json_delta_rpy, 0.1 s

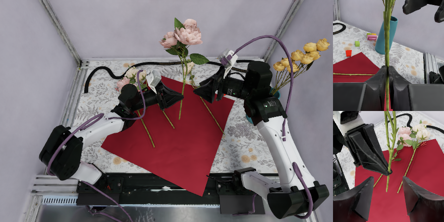R 276 -113 375, 48 86 -18, 83 -51 -22, 43. L 290 -43 297, 29 -95 12, -93 -25 27, 5. Camera -152 -15 950, 49 3 -87, 2 -100 -3

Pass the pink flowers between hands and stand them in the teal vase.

{"right": {"grip": 0.50}, "left": {"position": {"x": 0.1, "y": -0.4, "z": -0.7}, "grip": 0.00}}
